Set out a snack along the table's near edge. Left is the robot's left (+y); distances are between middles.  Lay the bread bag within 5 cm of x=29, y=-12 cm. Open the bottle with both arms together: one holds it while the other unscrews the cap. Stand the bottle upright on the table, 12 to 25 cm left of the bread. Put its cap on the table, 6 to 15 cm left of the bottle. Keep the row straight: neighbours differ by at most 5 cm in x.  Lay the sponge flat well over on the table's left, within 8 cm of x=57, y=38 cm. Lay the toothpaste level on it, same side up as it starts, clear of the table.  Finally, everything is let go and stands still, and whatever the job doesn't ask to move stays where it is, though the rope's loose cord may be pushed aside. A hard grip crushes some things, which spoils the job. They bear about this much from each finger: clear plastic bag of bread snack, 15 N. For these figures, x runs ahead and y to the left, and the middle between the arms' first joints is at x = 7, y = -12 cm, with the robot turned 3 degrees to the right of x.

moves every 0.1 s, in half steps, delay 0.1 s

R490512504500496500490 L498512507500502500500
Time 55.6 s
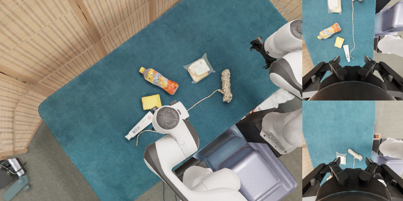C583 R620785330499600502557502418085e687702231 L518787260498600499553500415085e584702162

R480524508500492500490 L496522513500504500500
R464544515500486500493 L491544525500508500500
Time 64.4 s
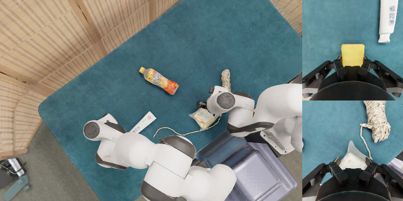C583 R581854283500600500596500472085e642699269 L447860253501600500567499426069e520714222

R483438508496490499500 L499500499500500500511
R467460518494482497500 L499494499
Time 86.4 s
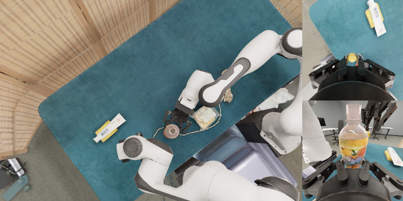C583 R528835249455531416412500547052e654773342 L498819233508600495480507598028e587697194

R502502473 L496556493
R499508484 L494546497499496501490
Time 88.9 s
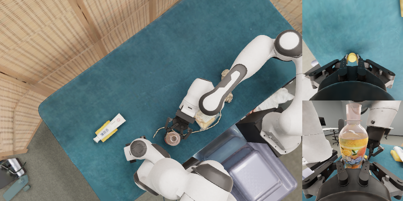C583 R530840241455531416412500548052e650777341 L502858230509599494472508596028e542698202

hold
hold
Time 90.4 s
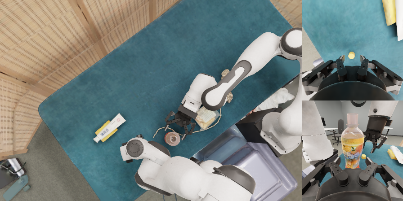C583 R533838249454530417412500548085e657775342 L498847231508599494472508596055e557695202

R521486533e541494502 L494470503
R510492516e521502502 L497480503
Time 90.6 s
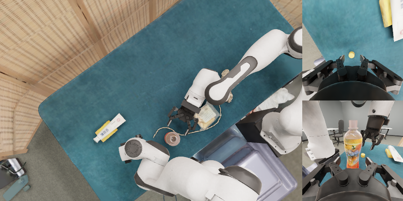C583 R536836254454530416412500548085e663773343 L497843231509599494472508596055e562695201

R508494514 L501484501
R510492516 L500488500
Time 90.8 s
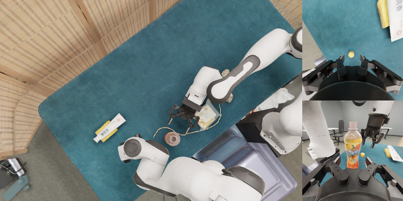C583 R537835255454531416412500548085e665773343 L497842232509599494472508596055e563694201

R510492519 L500486500
R511492517 L500488503
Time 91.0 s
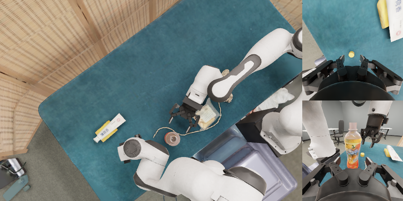C583 R537835257454530416412500548085e666773343 L496841232509599494472508596055e564694201

R508494511 L501488501
R507496510 L501490501
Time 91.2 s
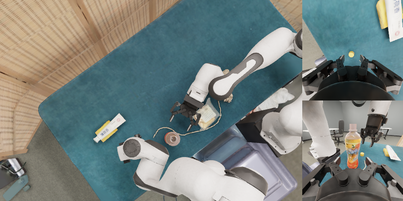C583 R539834258454530416412500548085e669772343 L496840232509599494472508596055e565694200

R508496511 L500488500
R508496511 L501490501
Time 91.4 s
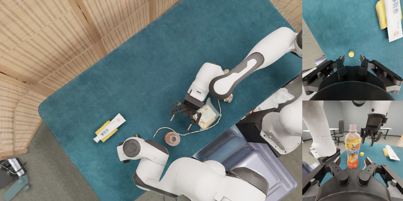C583 R539834259454530416412500548085e669772343 L496839232509599494472508596055e566694200

R506496506 L501492501
L501496501
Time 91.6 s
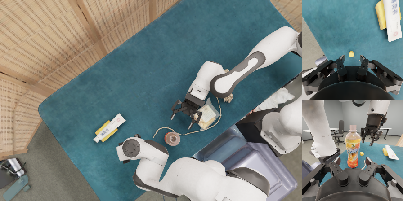C583 R540833261454530416412500548085e671772343 L496838232509599494472508596055e567694200

hold
hold
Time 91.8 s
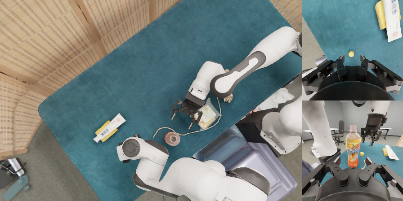C583 R540833260454530416412500548085e671772343 L496838232509599494472508596055e567694200

hold
hold
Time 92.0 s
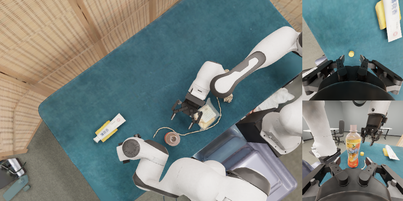C583 R540833260454531416412500548085e671771343 L496838232509599495472508596055e567694200

hold
hold
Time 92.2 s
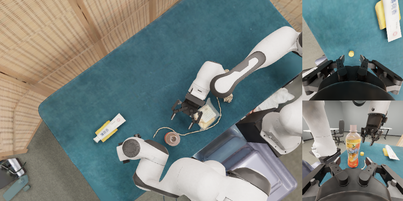C583 R540833260455531416412500548085e671771343 L496838232509599495472508596055e567694200

hold
hold
